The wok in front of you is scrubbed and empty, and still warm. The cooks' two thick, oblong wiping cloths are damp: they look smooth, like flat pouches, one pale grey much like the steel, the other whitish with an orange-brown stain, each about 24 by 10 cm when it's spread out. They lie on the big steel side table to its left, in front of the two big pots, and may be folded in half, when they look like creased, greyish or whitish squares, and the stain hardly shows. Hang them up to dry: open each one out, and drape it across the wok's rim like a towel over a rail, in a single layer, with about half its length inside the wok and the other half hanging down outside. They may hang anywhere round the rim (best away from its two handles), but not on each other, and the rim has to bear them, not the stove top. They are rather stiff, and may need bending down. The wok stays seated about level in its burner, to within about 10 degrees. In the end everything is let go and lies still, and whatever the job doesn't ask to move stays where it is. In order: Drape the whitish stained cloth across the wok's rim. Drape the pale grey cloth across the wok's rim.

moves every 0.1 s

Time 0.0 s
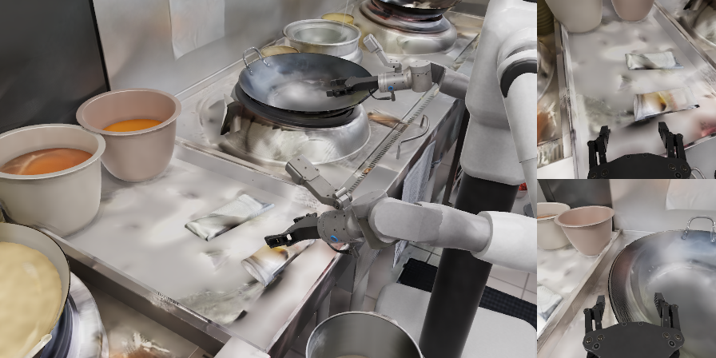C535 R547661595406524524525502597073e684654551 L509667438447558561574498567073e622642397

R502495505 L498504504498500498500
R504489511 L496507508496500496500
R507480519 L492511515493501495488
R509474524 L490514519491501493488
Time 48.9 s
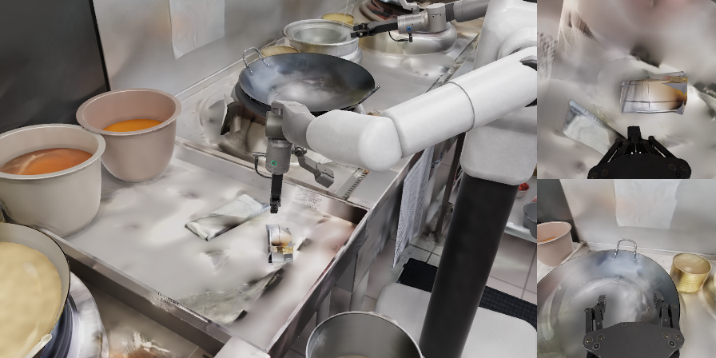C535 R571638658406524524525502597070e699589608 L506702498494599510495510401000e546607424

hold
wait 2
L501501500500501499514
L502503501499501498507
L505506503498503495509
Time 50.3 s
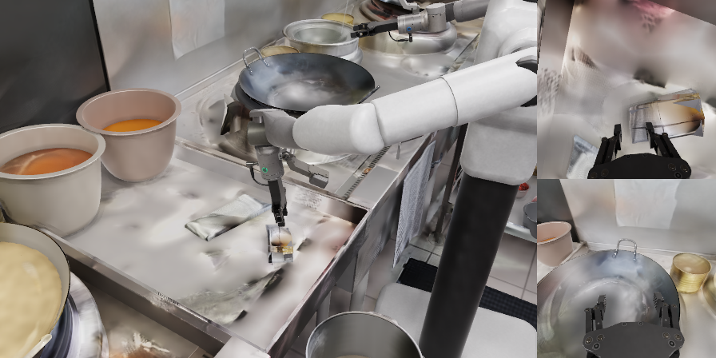C535 R571638658406524524525502597070e699589608 L512711501518598503483506402036e543610441

L500512499
L501511499
L501507498
L502506498
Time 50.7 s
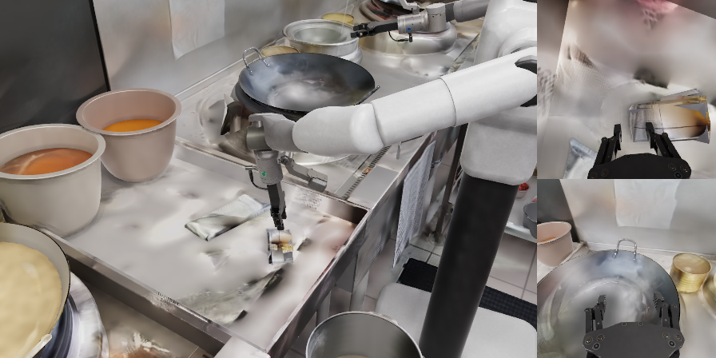C535 R571638658406524524525502597070e699589608 L512714501518598502483505402036e544612443

L502507498
L502507498
L502507498
L502506499
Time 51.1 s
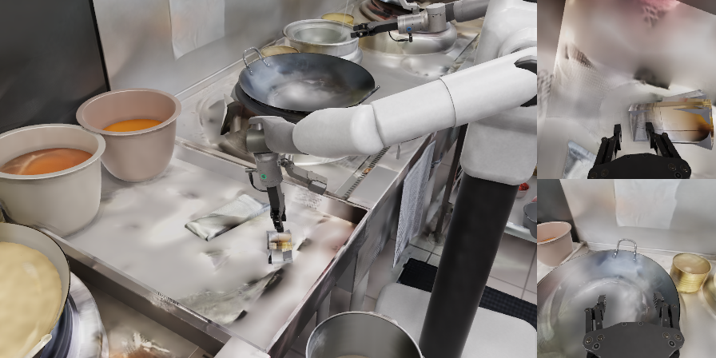C535 R571638658406524524525502597070e699589608 L512716501518598502483505402036e544613444

L503506498
L502506498
L502505498
L503504498
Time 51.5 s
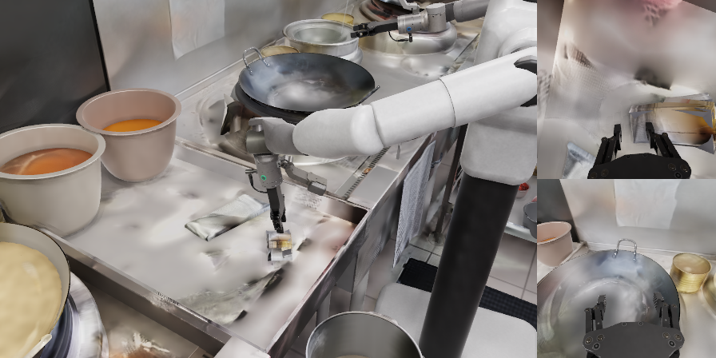C535 R571638658406524524525502597070e699589608 L512717502518598502483505402036e544613444

L503503497
L503503497
L502503497
L502503497
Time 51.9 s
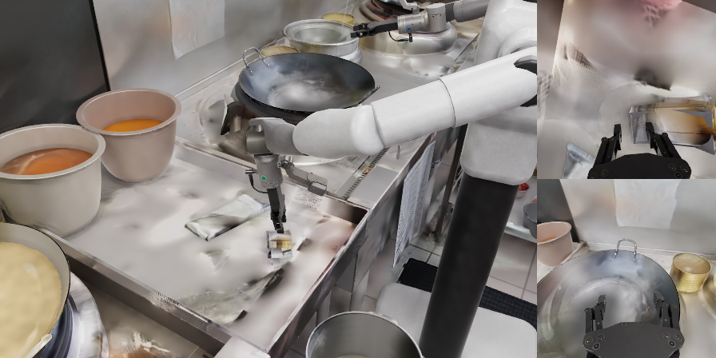C535 R571638658406524524525502597070e699589608 L512717501518598502483505402036e544613444

L502502498
L501502498
L501501499
hold
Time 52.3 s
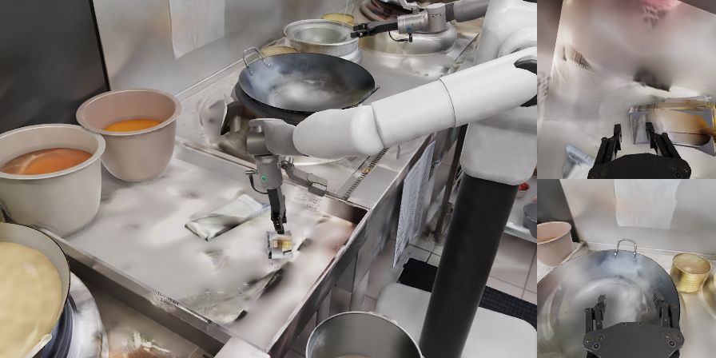C535 R571638658406524524525502597070e699589608 L512718501518598502482505402036e544613445

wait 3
L499499500
L497498500
L493498500499500497500
L489498500499500496500
L487498500499499497500
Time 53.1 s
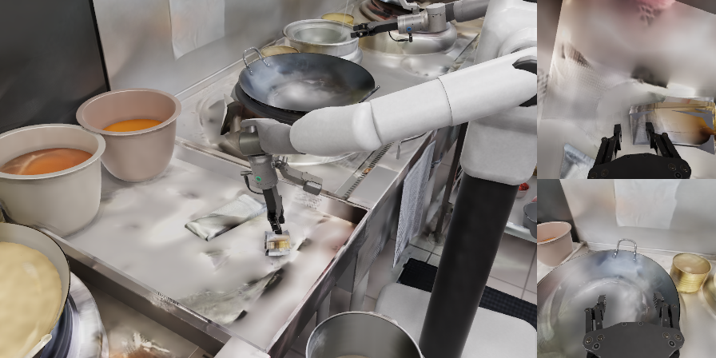C535 R571638658406524524525502597070e699589608 L511717501523597500482505402036e545614450

L492498501
L493500501499500499500
L494501502
L493501502500499499500
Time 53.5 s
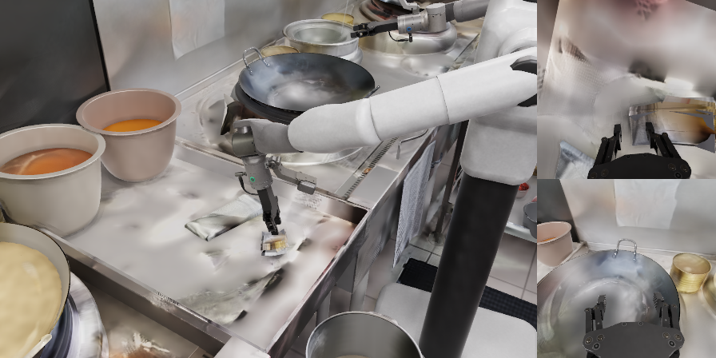C535 R571638658406524524525502597070e699589608 L508718501525597499481503402036e546616456

L494501502
L496502502
L498504501
L499503501e502501509
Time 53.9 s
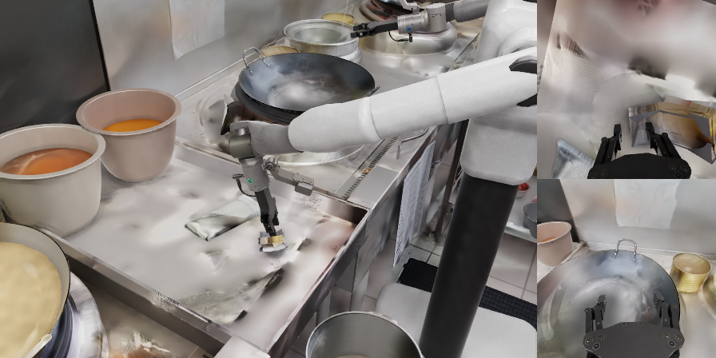C535 R571638658406524524525502597070e699589608 L508719501526597499482504402036e547617459

Le501500508
L498498501e501500506
L497497502e501500505
L497497502e501500505
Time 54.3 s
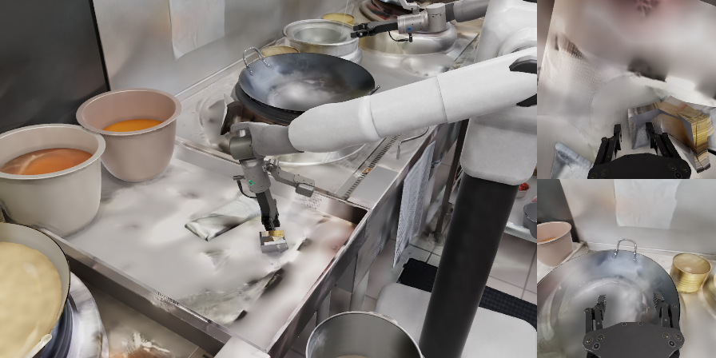C535 R571638658406524524525502597070e699589608 L508720500526597499482503402036e547617460

L497497502e501500505
L498497502e501501505
L499498502e502501505
Le502501506
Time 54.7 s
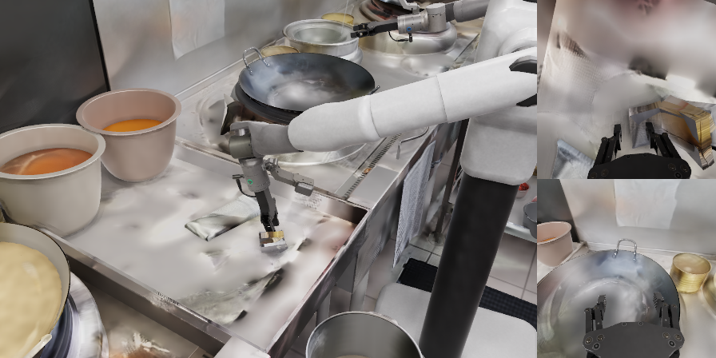C535 R571638658406524524525502597070e699589608 L507719501526597499482504402036e547616460

Le502501506
Le502502506
Le502502506
Le502502506
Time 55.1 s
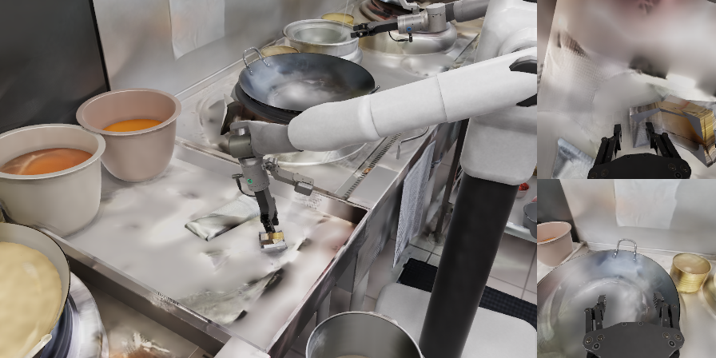C535 R571638658406524524525502597070e699589608 L507719501525597499483504402036e547616460

Le502502506
Le502502506
Le502502506
Le502502506
L500502500500500499488e503503508
L500503500500500499488e503503509
L500504500499500500481
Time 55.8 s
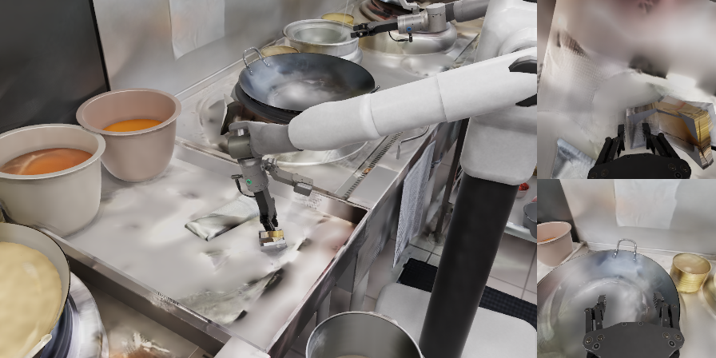C535 R571638658406524524525502597070e699589608 L507720501526597499482504402024e548617462

L501504500499500500487
L501503500500500500480
L500503497500500500486
L500502496499500500492
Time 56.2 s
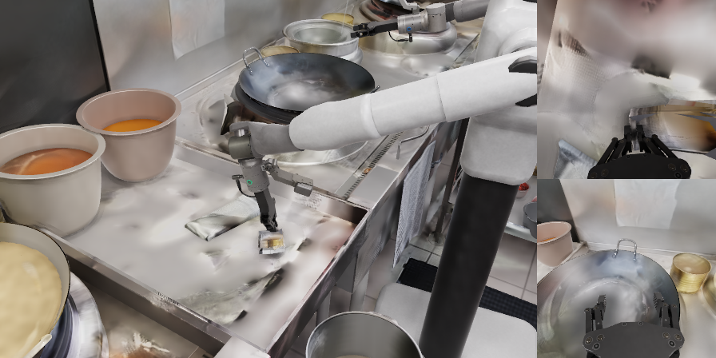C535 R571638658406524524525502597070e699589608 L507720502526597499482504402009e548617463

L500502496499500500492
L500499497499500500492
L500496496
L499488495
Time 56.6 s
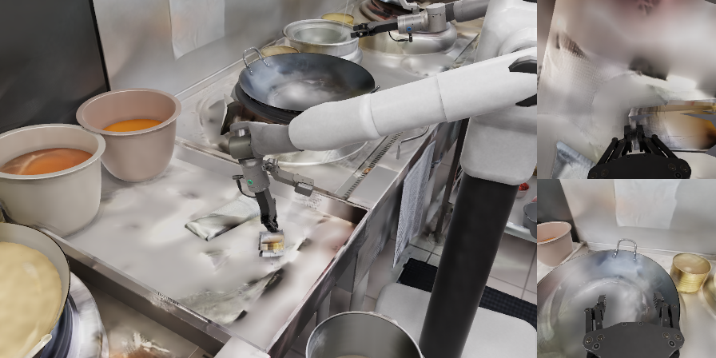C535 R571638658406524524525502597070e699589608 L508719501526596498482503402009e547616461

L498481495
L497473495501500502492
L497469495502500504492
L497467494502500504492
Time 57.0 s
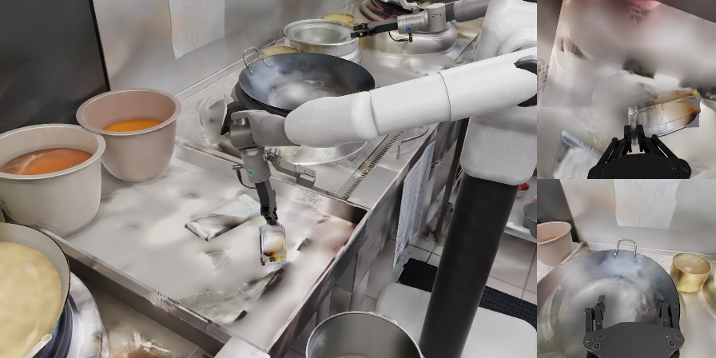C535 R571638658406524524525502597070e699589608 L507710498523597499483503402009e543609449

L497468494501501504492
L497476496501501503492
L498483499
L499491500e498488497
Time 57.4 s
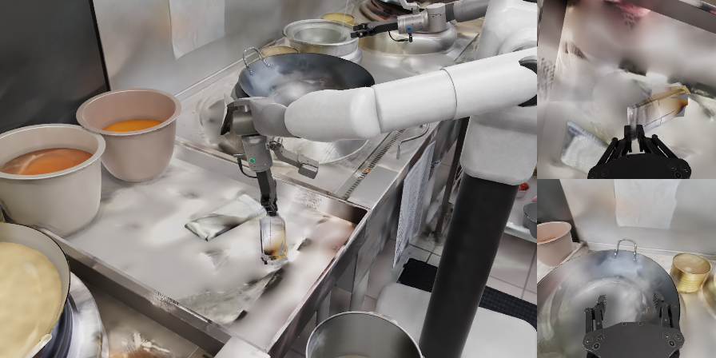C535 R571638658406524524525502597070e699589608 L507702496521598500482504402009e542603441

L498495501e498491499
L498498499
L499498501
L499498501
L498498501
L499499501
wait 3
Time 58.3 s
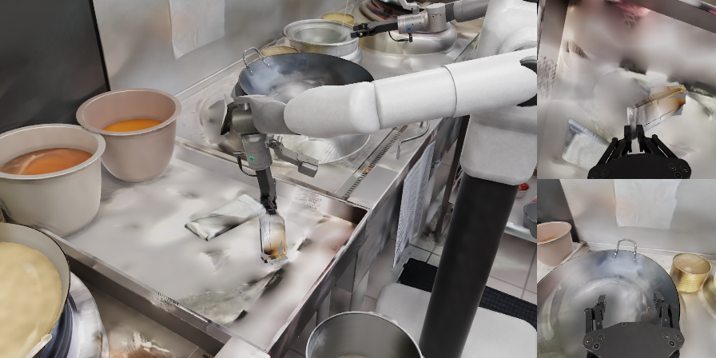C535 R571638658406524524525502597070e699589608 L506701496520598500482504402009e541601441

L500494498500499501492
L500489495500499502492
L500478490501500503492
L500470486501500504492
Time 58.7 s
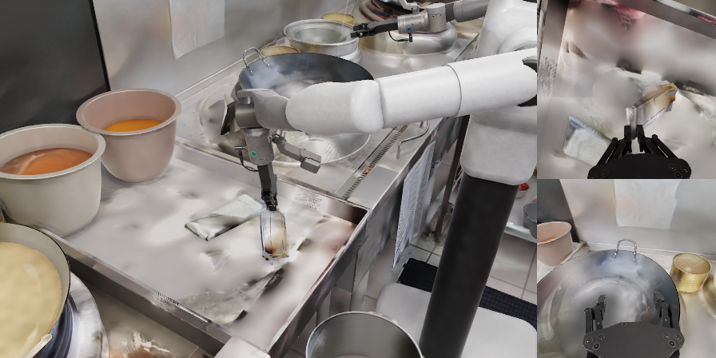C535 R571638658406524524525502597070e699589608 L506695493517599500482503402009e541597435

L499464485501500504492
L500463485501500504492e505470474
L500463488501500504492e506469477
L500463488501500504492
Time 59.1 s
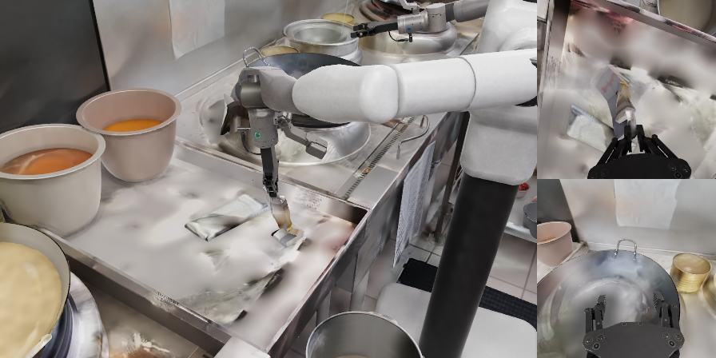C535 R571638658406524524525502597070e699589608 L506680488511599501482503402009e543586425

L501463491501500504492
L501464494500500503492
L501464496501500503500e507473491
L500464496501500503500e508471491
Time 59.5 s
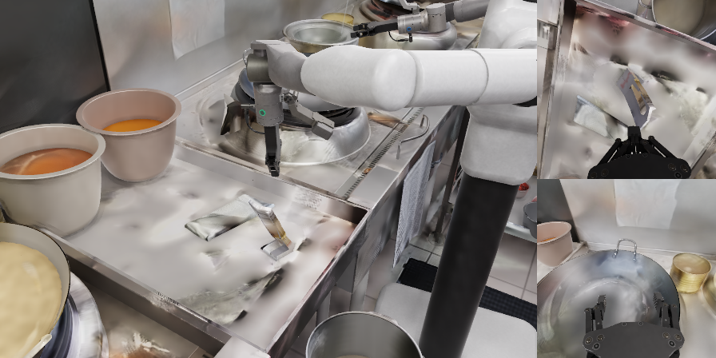C535 R571638658406524524525502597070e699589608 L507665486507600503482504402000e546578420

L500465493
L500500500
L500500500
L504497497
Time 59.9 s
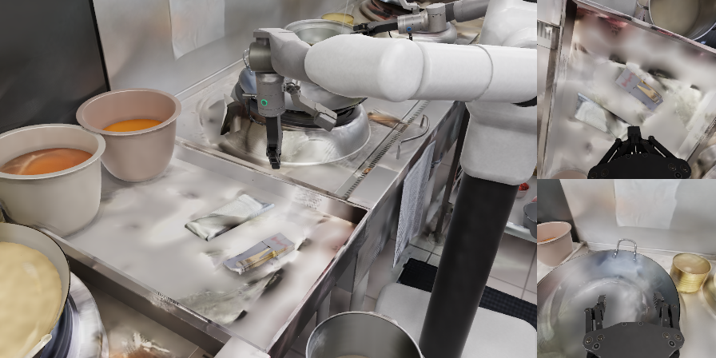C535 R571638658406524524525502597070e699589608 L507660485506600502482503402000e547574419

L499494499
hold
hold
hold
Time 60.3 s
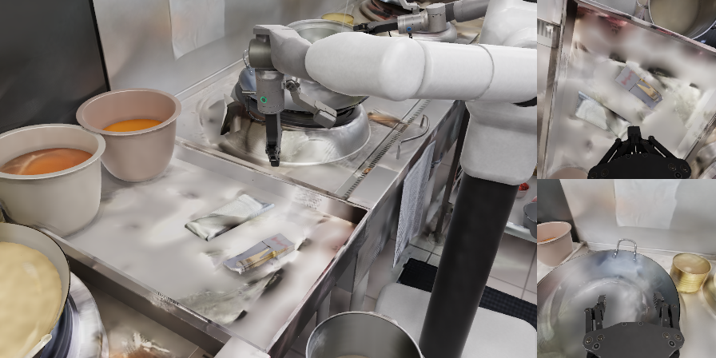C535 R571638658406524524525502597070e699589608 L507659485506600502482503402000e547574418

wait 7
L499503499500498499514
L498505498500496499509
L495510496501490500513
L493513496502486500507e501493501
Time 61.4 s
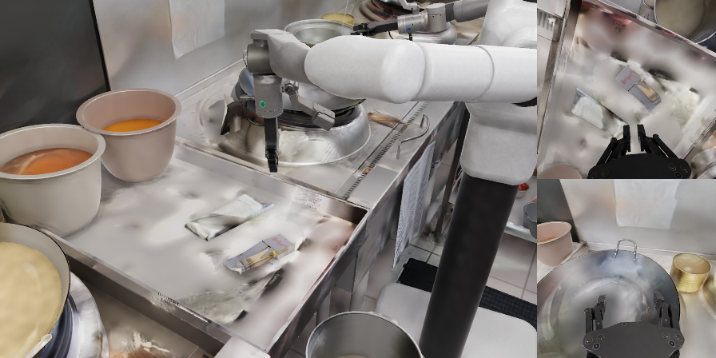C535 R571638658406524524525502597070e699589608 L506663484507600506495506400016e547575418

L492517493501484500513e501492502
L488517491500482501509
L489518492502481500513
L491520492502481499509
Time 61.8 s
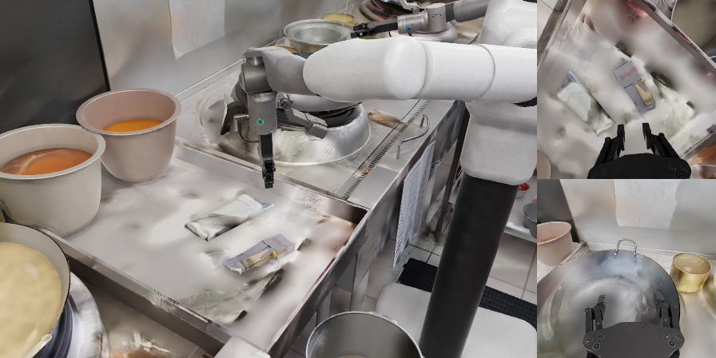C535 R571638658406524524525502597070e699589608 L501670481505599509522508403031e547575417

L491520492502481499509
L490520492502481500505
L490520491502481500500
L490520492502481500500
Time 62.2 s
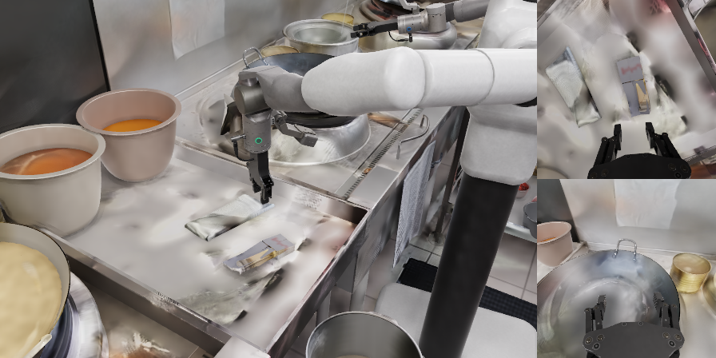C535 R571638658406524524525502597070e699589608 L498677479502599513545510411036e547578416

L490520491502481500500
L490520491502481500500
L491518492501481500500
L491517493501481500500
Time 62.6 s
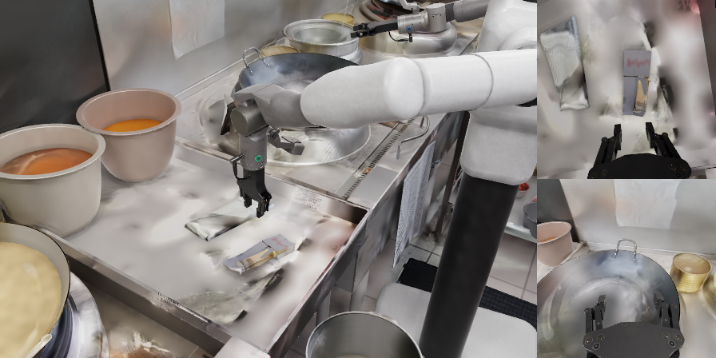C535 R571638658406524524525502597070e699589608 L494684476498599515568512428036e547582415

L491514495502482499500
L492512495501482498500
L492509497501481498500
L493508499501482498500e499513500
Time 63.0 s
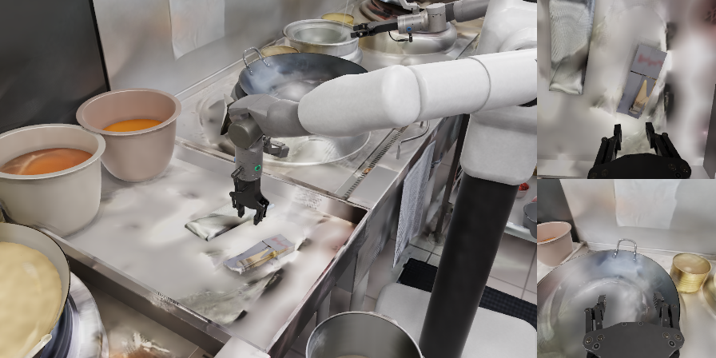C535 R571638658406524524525502597070e699589608 L491688474497599516586511450036e547585416

L493509498501482498500e500514500
L494510498502481498500
L492509497501481498500
L492508497501482498500
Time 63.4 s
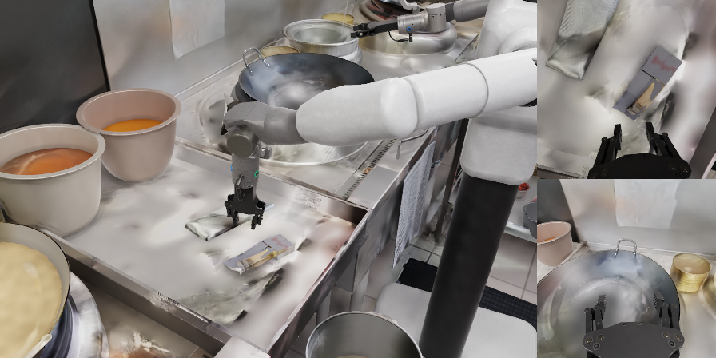C535 R571638658406524524525502597070e699589608 L488692473495598517597508479036e546590416

L492508499502482499500
L493509498502481499500
L493509497502481499500
L493509497502482499500
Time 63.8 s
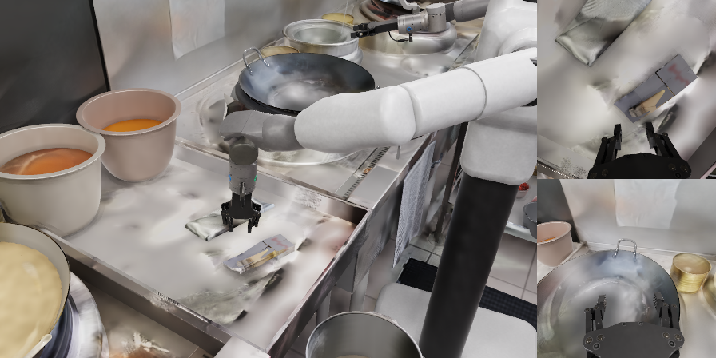C535 R571638658406524524525502597070e699589608 L486695472493598519600507503036e546593416

L493509497502482498500
L493509497502482498500
L493509498502481499500e503517499
L493509498502481500500e504519498
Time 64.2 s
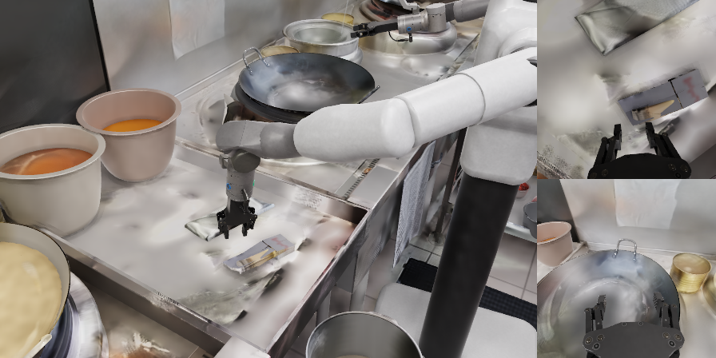C535 R571638658406524524525502597070e699589608 L483698471489598519595504530036e547598416

L494509498503481500500
L494509496502481499500
L494509496502483499500
L495508498502486500500
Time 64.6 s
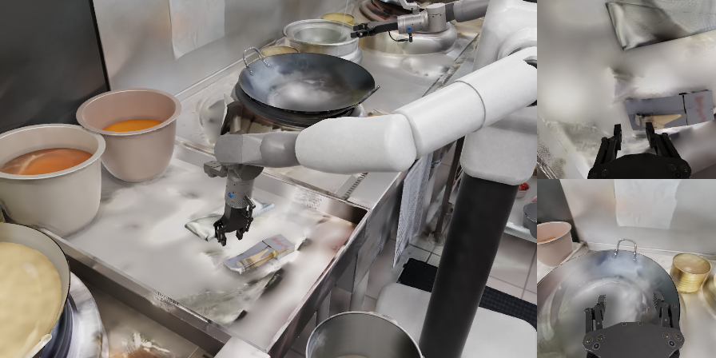C535 R571638658406524524525502597070e699589608 L480702470484597520583502556036e548603415

L497507499501489500500
L499504499500494500500
L498503500501494500500
L497504500501492500500
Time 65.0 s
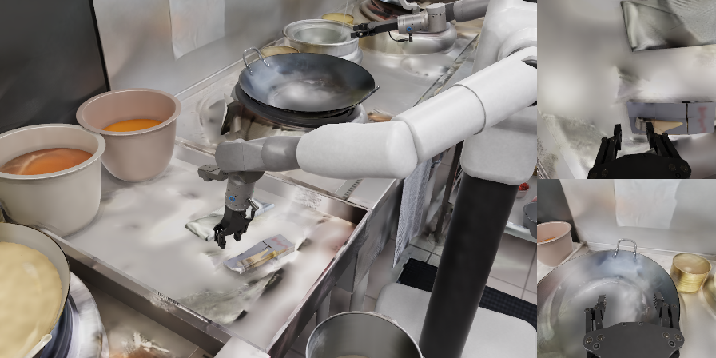C535 R571638658406524524525502597070e699589608 L479703470482597519577501564036e549606415

L497505498501491500500
L499504499501494500500
L499503499500496499500
L498503499500495499500
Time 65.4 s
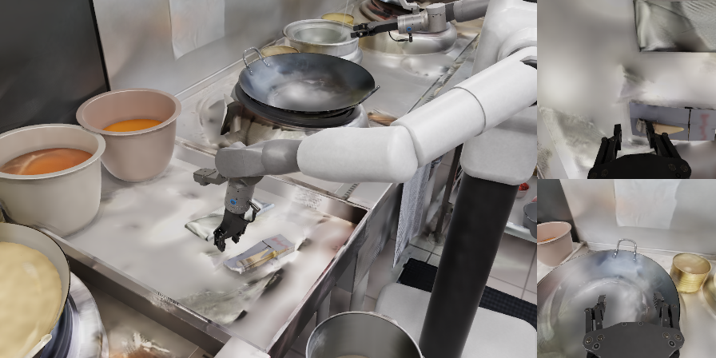C535 R571638658406524524525502597070e699589608 L478704469481596519571500570036e549608415

L498502500500497500500
hold
hold
hold
L500505500
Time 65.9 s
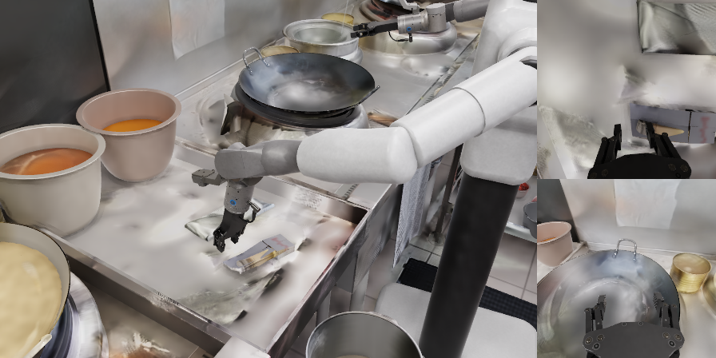C535 R571638658406524524525502597070e699589608 L478705469481596519570500571036e549608416

L500510500
L500519501
L501526502
L502527501
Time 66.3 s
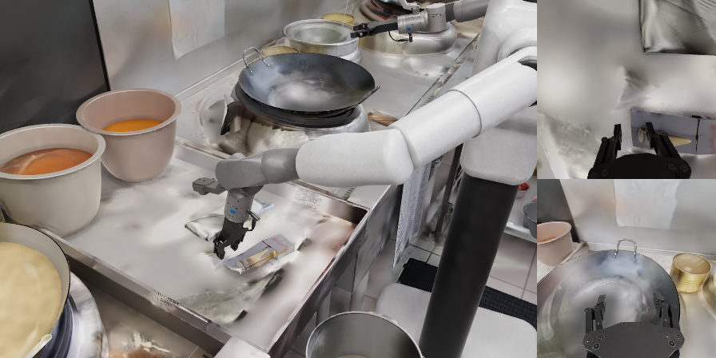C535 R571638658406524524525502597070e699589608 L478712470481596519570500571036e549611419

L501524500
L500519500
L501515500
L500510500
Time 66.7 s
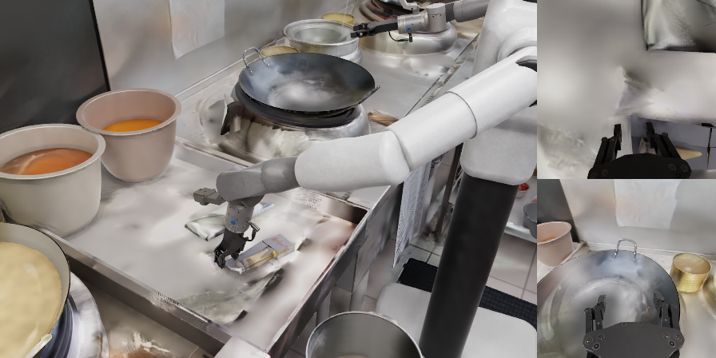C535 R571638658406524524525502597070e699589608 L478719470481596519570500571036e549614423

L500507500
L500504500500501500488
L501503500500501500488
L501503500500500500481
